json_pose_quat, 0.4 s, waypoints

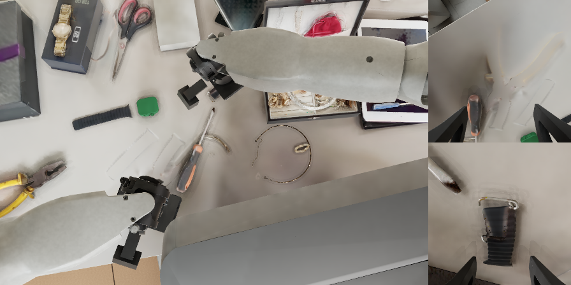R 484 -49 25, 8 -20 -98, 93 38 0, 48. L 237 172 128, 5 10 -99, 52 85 11, 63. Camera 161 60 992, 19 -5 -98, -23 -97 0
{"right": {"position": [0.484, -0.049, 0.025], "rotation": [0.091, 0.554, 0.825, -0.063], "gripper": 0.048}, "left": {"position": [0.237, 0.172, 0.128], "rotation": [0.008, 0.271, 0.961, 0.057], "gripper": 0.063}}

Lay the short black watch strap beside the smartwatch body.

{"right": {"position": [0.483, -0.050, 0.013], "rotation": [0.089, 0.548, 0.829, -0.064], "gripper": 0.046}, "left": {"gripper": 0.064}}
